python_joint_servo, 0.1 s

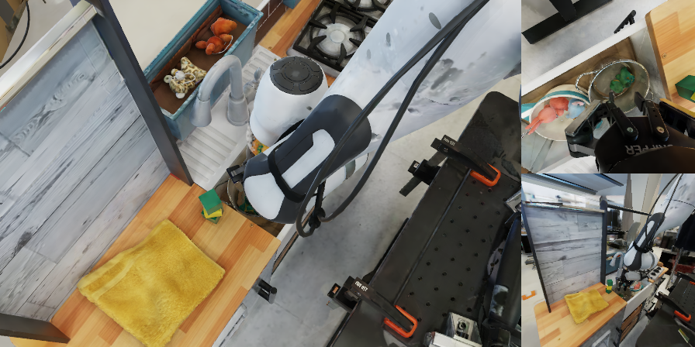R joints -3 66 6 -101 12 172 11, 595 50 95, 8 14 -99, 40 90 16, 46. Camera 401 295 948, 22 -28 -93, -79 -61 0
arm.servo_j([-0.047, 1.157, 0.111, -1.763, 0.214, 2.995, 0.201])
arm.gripper.move(0.046)

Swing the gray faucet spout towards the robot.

arm.servo_j([-0.055, 1.129, 0.115, -1.792, 0.218, 2.983, 0.202])
arm.gripper.move(0.047)
